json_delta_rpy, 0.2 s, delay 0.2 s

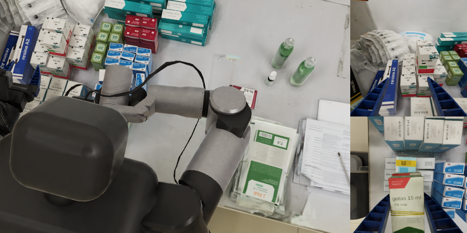R 244 69 132, -2 27 -96, 100 6 -1, 54. L 338 340 174, 96 6 -27, 6 -100 0, 72. Camera -39 -217 1338, 28 7 -96, 25 -97 0

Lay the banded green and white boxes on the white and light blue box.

{"right": {"position": {"x": -2.4, "y": 2.5, "z": -9.2}, "rotation": {"roll": 0.1, "pitch": 0.0, "yaw": -0.6}, "grip": 0.13}}
